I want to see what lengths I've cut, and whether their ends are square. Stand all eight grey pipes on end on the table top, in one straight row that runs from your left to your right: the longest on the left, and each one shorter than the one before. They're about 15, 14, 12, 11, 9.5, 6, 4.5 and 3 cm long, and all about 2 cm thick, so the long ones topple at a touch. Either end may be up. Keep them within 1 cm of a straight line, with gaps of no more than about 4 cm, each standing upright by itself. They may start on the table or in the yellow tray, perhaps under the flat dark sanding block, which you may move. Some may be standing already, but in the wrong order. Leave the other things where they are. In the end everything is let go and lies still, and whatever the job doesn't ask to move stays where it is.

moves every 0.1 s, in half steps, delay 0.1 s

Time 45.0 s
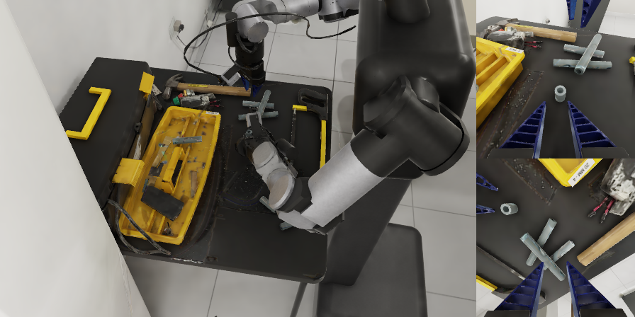C552 R514749518500600500438500578039e572667533 L513763482480550584597500523037e536689368

R513494471506480492500e479490498 L509452458
R515492465508478491500e474488497 L506450455
R512498476510478491500 L509448458
R510504478510476491500 L508448454504502501500
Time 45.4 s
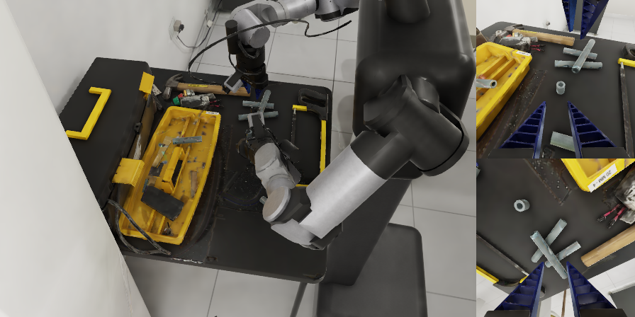C552 R517748513505600505428500570039e568666532 L514754473480550584597500523037e533685357

R508508479510478491500 L506450455
R509510481510480491500 L504448455
R508512483510478493500e469492486 L502446456
R508514485512478492500e467488487 L504446455
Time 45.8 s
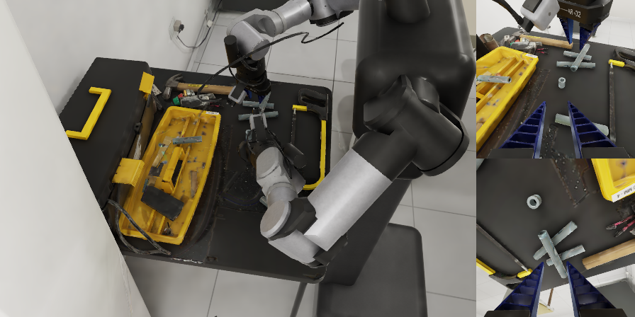C552 R518749509509599513418500558039e564667528 L514745463480549585597500523037e531678345

R507514490510480493500 L504446455
R507518488509480493500 L502444456
R507518490509480495500 L501444454500502500500
R507516490509482495500 L501444454
